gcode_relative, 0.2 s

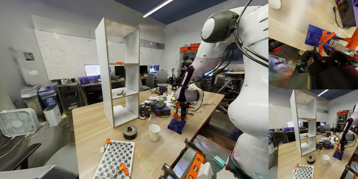R 368 -320 135, 4 -10 -99, 50 -86 10, 37. Camera 74 430 602, 78 -56 -28, -58 -81 -1

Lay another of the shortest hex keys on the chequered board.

G91 G1 X0.1 Y0.4 Z0.3 A0.0 B0.0 C0.0 S34.3
